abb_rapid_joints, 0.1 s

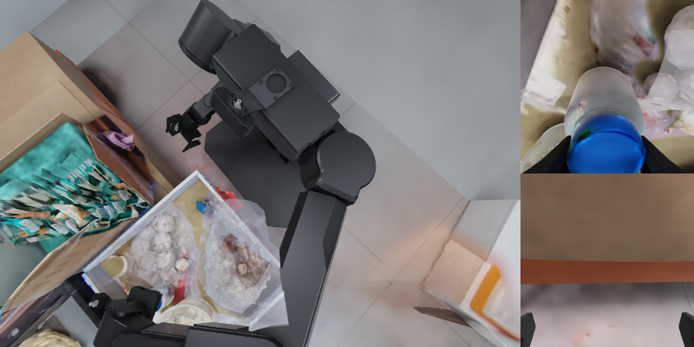R joints 34 8 -3 -110 0 -3 21, 360 -268 -191, 83 -9 -56, -1 -99 16, 99. L joints 103 -27 -117 72 100 -17 -74, 654 164 93, 3 5 -100, -85 -52 -5, 46. Torso joints 200. Base. Camera 288 168 801, -10 -11 -99, -76 65 0
T_ROB_R: MoveAbsJ [34.1,8.1,-2.6,-110.2,0.1,-2.9,20.8], vmax, fine, tool0;
T_ROB_R: g_MoveTo 99.3;
T_ROB_L: MoveAbsJ [103.4,-26.6,-117.4,72.0,100.4,-16.9,-74.0], vmax, fine, tool0;
T_ROB_L: g_MoveTo 46.4;
Set_torso [200.0];
Set_base [0.0,0.0,0.0];

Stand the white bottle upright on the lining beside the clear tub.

T_ROB_L: MoveAbsJ [102.9,-26.5,-117.2,72.0,100.4,-17.1,-73.7], vmax, fine, tool0;
T_ROB_L: g_MoveTo 35.2;
